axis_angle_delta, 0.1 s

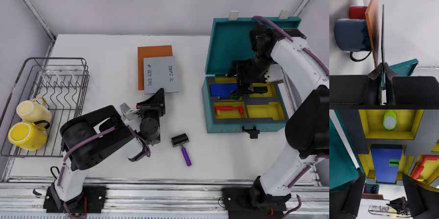R 391 -255 121, 9 0 -100, -100 -2 -9, 77. L 365 20 109, 100 6 1, -1 1 100, 4. Camera -1 0 728, 43 0 -90, 1 -100 0

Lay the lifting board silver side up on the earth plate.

right position: 0.0 0.0 0.0; gripper: 7.7
left position: -0.2 -0.3 -0.8; rotation: 0.63 0.73 0.27 1.0; gripper: 0.0
